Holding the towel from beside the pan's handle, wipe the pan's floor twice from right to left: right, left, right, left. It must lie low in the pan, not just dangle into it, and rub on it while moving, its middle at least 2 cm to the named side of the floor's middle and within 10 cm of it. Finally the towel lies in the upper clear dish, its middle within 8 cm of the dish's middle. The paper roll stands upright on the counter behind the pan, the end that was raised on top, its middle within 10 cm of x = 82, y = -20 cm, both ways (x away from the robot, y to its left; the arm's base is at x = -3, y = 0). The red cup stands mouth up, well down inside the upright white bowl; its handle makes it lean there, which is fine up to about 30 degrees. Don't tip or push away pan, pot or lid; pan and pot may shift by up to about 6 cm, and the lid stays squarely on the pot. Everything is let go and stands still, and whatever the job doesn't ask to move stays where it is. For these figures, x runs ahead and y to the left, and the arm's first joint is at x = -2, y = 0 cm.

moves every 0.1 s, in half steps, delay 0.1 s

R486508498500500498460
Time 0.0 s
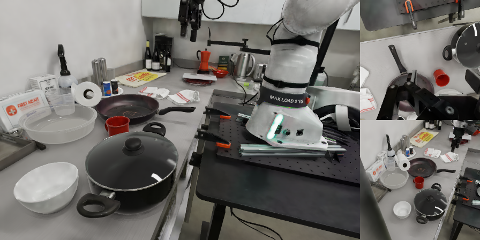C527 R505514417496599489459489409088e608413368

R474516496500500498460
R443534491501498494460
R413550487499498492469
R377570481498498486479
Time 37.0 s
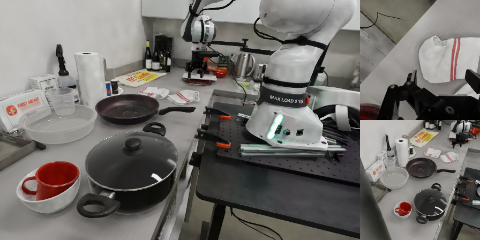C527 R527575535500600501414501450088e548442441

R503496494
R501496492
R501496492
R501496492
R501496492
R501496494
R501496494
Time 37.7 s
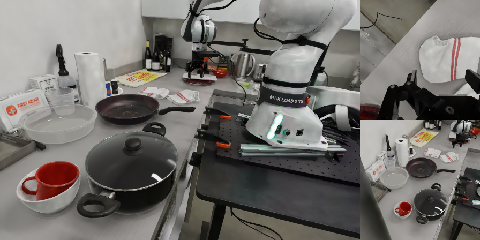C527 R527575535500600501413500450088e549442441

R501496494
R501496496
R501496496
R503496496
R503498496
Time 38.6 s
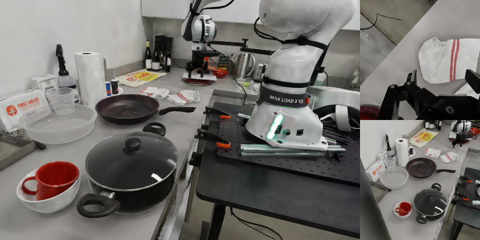C527 R527574534500600500413500450088e549441440

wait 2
R502518498
R503534494
R506566489500502500500
R508596487
R507608495504504501500
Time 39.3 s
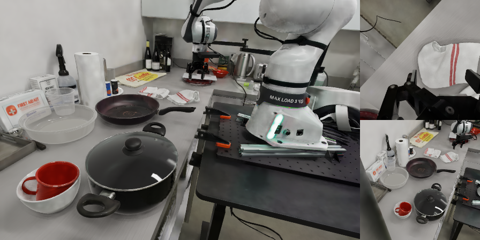C527 R528578531501600498414500450088e549442441

R504610501506504501500
R501600508506504503500
R498588516506504503500
R495576519506504503500
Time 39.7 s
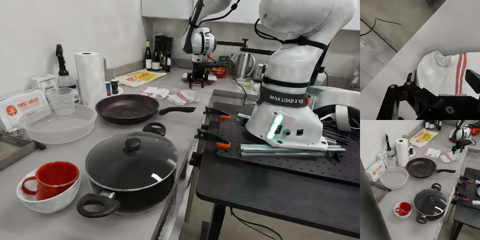C527 R530591528501600498413500450088e547448444

R494568525506502503500
R492550527506502503500
R492536529506502503500
R492526529506502503460
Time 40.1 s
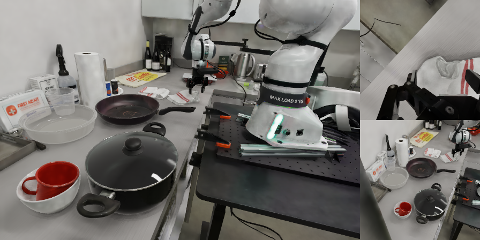C527 R530598527502600498413500451088e547452446

R492520527506502503460
R492518525506502503460
R492520523506502503460
R495520519504502503460
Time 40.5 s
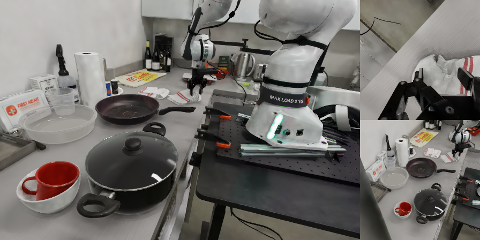C527 R530598529501600499413500451062e547453447

R500518514504502503460
R500520510502500500460
R502524500500500500460e499518508
R500522502500500500460
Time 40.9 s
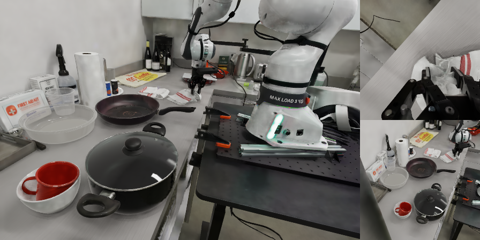C527 R529597531500600500413500451043e547453447

R500522502500500500460
R500522500
R500522500
R500522500
R500522500
R500522500
R500522500
R500522500
R500522500
R500522500
R500522500
R500522500
R500522500
R500504500
R500484500
R500454500
R500426498
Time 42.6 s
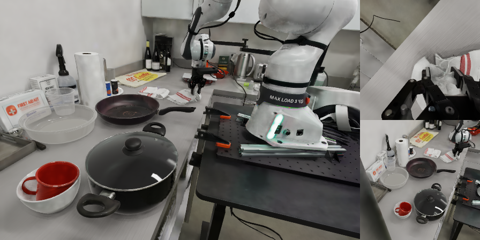C527 R529597531500600500413500451043e547452446

R501398494
R502378486
R499352469
R494332459494500497490
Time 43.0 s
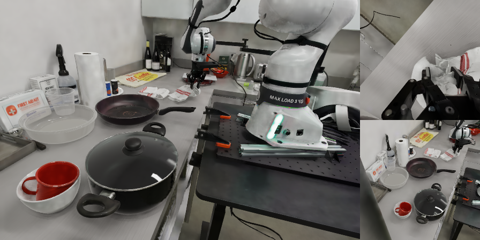C527 R527587535498600503412500452043e548447444

R475318440495500495490
R459310425495500495490
R424342398495514493490
R399376378493526493490
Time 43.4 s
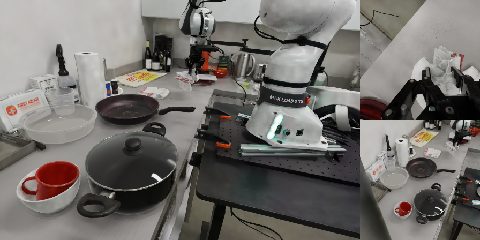C527 R521564533496600503413498451043e548435435

R379424364493534491490
R369460361495538491490
R371478365496538489490
R374486372498540490490
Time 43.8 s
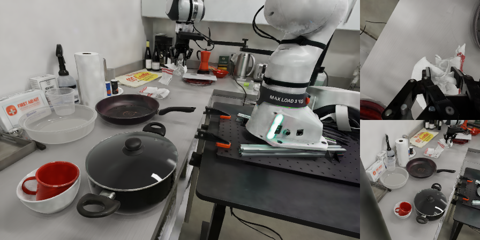C527 R498553517496600501406496465043e544427424

R375484380500540490490
R376480384499540492490
R375480388501540492490
R373478392501540492490
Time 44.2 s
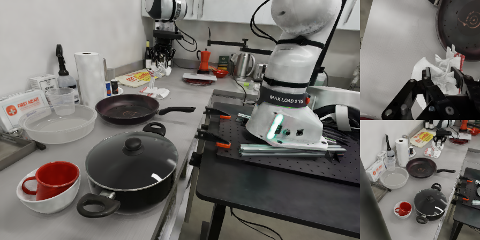C527 R471553497497600499401496485043e535426417

R368478397501540492490
R363482400501540490490
R361488402500540490490
R358494406500540490490
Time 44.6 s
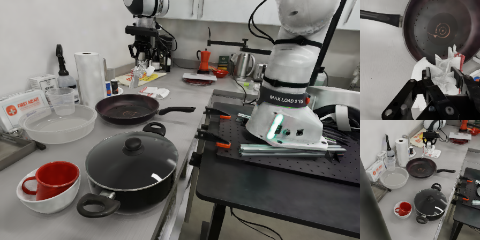C527 R448550480496600499400496504043e528427410

R364518407501540490490
R371538406501538490490
R417586419502528488490
R458626431502518488490
